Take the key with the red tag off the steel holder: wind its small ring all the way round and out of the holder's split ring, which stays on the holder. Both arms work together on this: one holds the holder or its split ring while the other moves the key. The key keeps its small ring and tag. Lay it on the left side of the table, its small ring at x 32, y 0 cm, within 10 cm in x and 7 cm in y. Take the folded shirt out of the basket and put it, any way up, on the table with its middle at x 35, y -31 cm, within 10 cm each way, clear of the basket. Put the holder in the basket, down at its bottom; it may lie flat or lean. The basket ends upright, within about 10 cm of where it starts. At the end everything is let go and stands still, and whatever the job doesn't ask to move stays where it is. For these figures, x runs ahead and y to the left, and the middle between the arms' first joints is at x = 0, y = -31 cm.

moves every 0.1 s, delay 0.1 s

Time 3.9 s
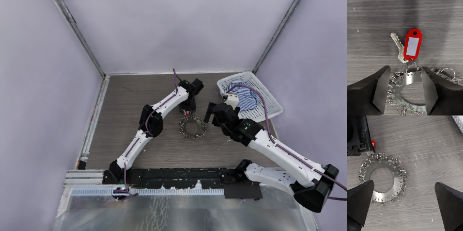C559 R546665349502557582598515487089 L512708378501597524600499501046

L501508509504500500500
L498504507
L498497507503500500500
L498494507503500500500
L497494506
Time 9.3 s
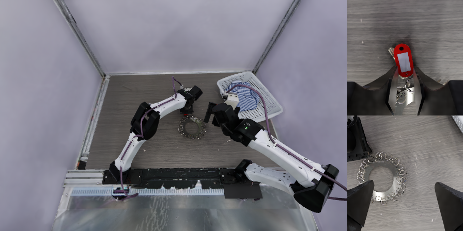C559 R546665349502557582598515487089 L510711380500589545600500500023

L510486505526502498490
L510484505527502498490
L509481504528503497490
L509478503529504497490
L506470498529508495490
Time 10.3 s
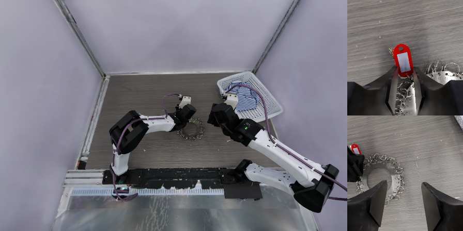C559 R545666349500558581598515489048 L505703374513557581599501483023

R482506499497482499464 L508443482526521489490
R478506499497479500480 L510443481525523488490
R475505499498476501500 L512447479522526487490
R473504500499474501500 L514451477518529486490
R471502499500471501500 L515457477514531486490
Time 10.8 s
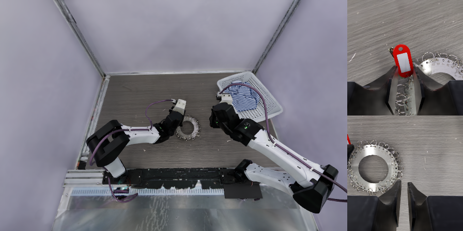C559 R540669347485563576599513508011 L502689366536536586592501461023

R469500498501469502500 L513461478512531487490
R468498498503467502500 L511464478510531487490
R467496497505466503500 L511467476509532488490
R467494496507466503500 L511468473509533488490
R467492495508465504500 L511468472509533489490
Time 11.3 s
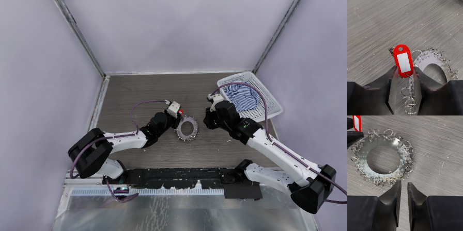C559 R532670345461564566591514540011 L502680360563526573576496435023

R468490495510465505500 L510469470509532489490
R470488495511465506500 L510470469508532489490
R471487493513465506500 L509472469508531489490
R471485492514466507500 L508473469508531490490
R473484492516467508500 L507474469508530490490
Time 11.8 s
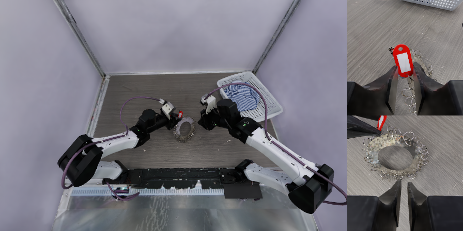C559 R524669342437558551569513571011 L502674354584517552553492416023

R474483491516468508500 L506474468509530491490
R476484492515469508500 L505475469509528491490
R476484491514469508500 L505476469509527491490
R476487492512470508500 L504476471508526491490
R475488491509471508500 L503477472508524492490
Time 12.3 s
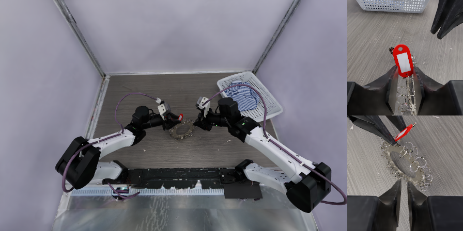C559 R517667339419549534542507591011 L502669347595510528529492405023

R475487492508473508500 L502478475508523492490
R476484493507475509500 L503478477508521492490
R479479496507479509500 L503478480509519492490
R481477498507481510500 L503479483508517493490
R485478499507486509500 L503482487507513494490
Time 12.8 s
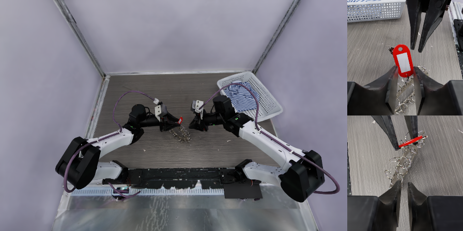C559 R511669336412546512517507598011 L502665341599504509510493401023

R489480500506490507500 L503485491506510495490
R492481500505493506500 L504487494505507496490
R493481502505495506500 L504488496505506496490
R494482502504495505500 L503488498505505496490
R494483502504496505500 L503489498505504497490
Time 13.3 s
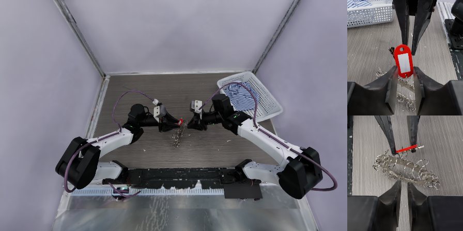C559 R509668335410543507510505599011 L502664338600502503503495400023

R495485502504497505500 L503490499504503497490
R497492501502498503500 L502493499503502498490
R499497500 L501496500
hold
hold
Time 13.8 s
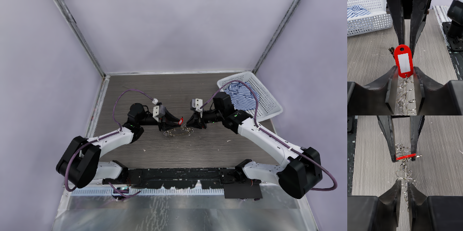C559 R508664336408539505506503600011 L503661338600499499499499400023

hold
hold
hold
hold
hold
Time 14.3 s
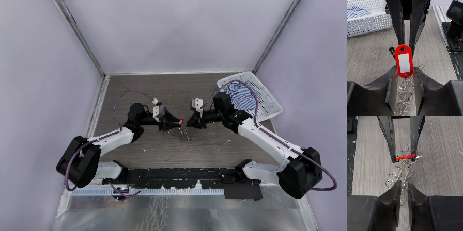C559 R508664336408539505506502600011 L503661338600499499499499400023

hold
hold
hold
hold
hold
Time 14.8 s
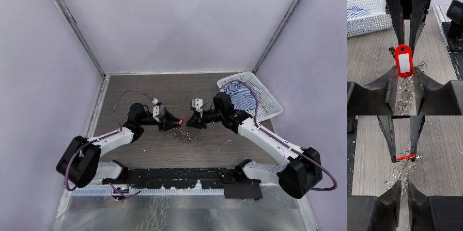C559 R508664336408538505506502600011 L503661338600499499499499400023

hold
hold
hold
hold
hold
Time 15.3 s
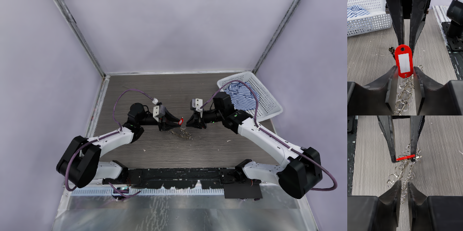C559 R508664336408538505506502600011 L503661338600500499499499400023

hold
hold
hold
hold
hold
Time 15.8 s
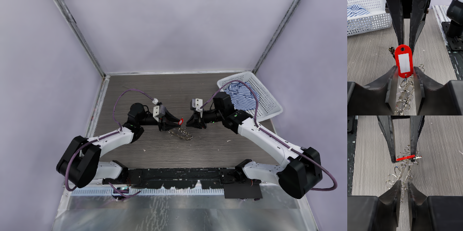C559 R508664336408539505506502600011 L503661338600500499499499400023

hold
hold
hold
hold
hold
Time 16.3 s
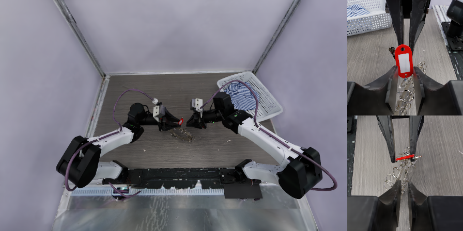C559 R508664336408539505507502600011 L503661338600500499499499400023

hold
hold
hold
hold
hold
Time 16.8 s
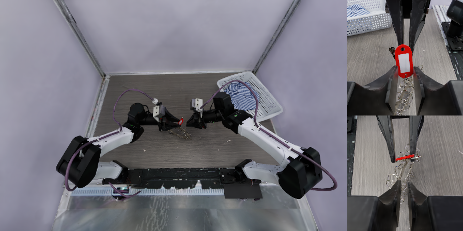C559 R508664336408539505507502600011 L503661338600500499499499400023

hold
hold
hold
hold
hold
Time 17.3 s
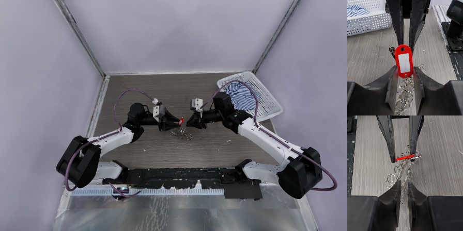C559 R508664336408539505507502600011 L503661338600500499499499400023

hold
hold
hold
hold
hold
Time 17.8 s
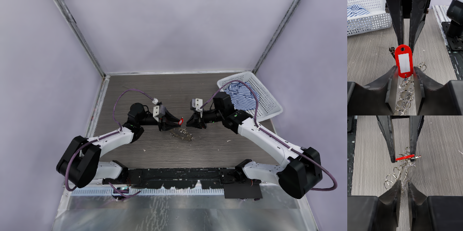C559 R508664336408539505507502600011 L503661338600500499499499400023

hold
hold
hold
hold
hold
